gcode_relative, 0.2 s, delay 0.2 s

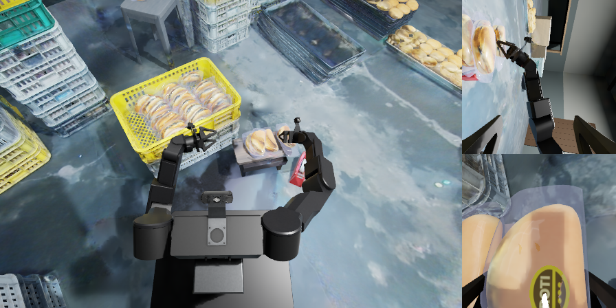R 605 -366 254, 51 45 -74, 23 -89 -39, 83. L 470 29 481, 31 -94 -13, 10 -10 99, 68. Camera -126 -44 1445, 46 0 -89, -1 -100 0

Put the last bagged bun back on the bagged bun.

T1 G91 G1 X-6.8 Y9.2 Z20.2 A1.0 B-0.2 C-2.4 S81.1
T2 G91 G1 X0.0 Y0.0 Z0.0 A0.0 B0.0 C0.0 S68.3
